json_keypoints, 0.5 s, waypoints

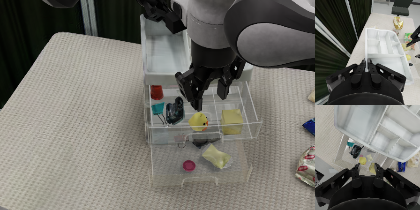R 410 30 206, 4 -3 -100, 69 -73 5, 46. L 593 147 231, 18 -58 -79, -96 -28 0, 5. Camera -130 0 769, 65 16 -74, 23 -97 0
{"right": {"points": [405.1, 33.5, 326.2, 387.5, 53.6, 204.6, 433.0, 5.4, 208.1]}, "left": {"points": [571.6, 216.7, 326.6, 580.7, 143.4, 231.3, 604.6, 150.4, 231.4]}}

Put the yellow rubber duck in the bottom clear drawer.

{"right": {"points": [402.2, 42.8, 309.1, 379.8, 65.7, 188.8, 426.9, 19.0, 189.4]}, "left": {"points": [571.5, 217.0, 326.6, 582.9, 144.3, 231.3, 602.3, 150.1, 231.4]}}
